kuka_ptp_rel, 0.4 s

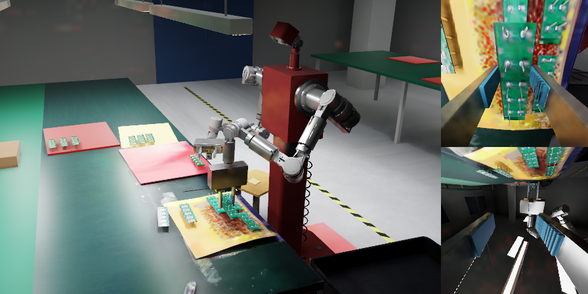R joints 102 -92 78 89 83 -55 -76, 377 -72 150, 41 91 0, -91 41 1, 58. L joints -129 -75 139 -99 -44 107 34, 412 265 77, 0 -9 -100, -100 0 0, 40. Camera 952 1678 860, -32 -88 -34, -94 34 0

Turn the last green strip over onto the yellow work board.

R: GRIP(57.4)
L: PTP_REL {A1 3.35, A2 1.50, A3 2.22, A4 3.18, A5 4.46, A6 -4.00, A7 2.60}
L: GRIP(29.5)
